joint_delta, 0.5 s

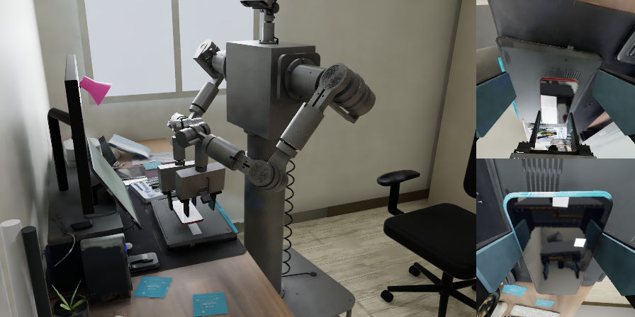R joints 136 -102 14 78 42 -95 -4, 322 -74 92, 2 8 -100, -99 11 -1, 78. L joints -125 -97 155 -84 146 -95 20, 327 78 140, -1 -18 -98, 100 0 -1, 82. Torso joints 75. Base. Camera 855 1206 766, -48 -81 -34, -86 51 0

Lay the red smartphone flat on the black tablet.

R367693616757407405660482 L527628433358470449543500 B500500500
